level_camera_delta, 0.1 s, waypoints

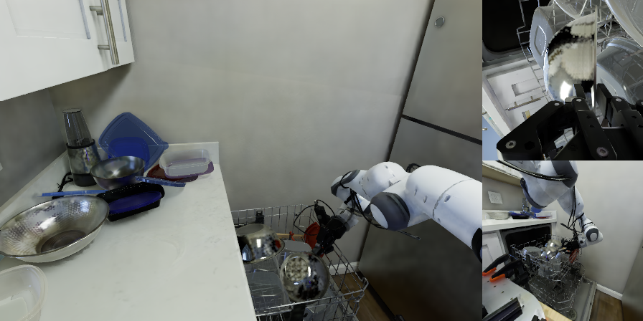R 309 749 755, -71 35 -61, 39 92 7, 21. Camera 531, 1 42 91, 100 -1 0

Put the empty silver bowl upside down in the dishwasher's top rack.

R506494505506500493499
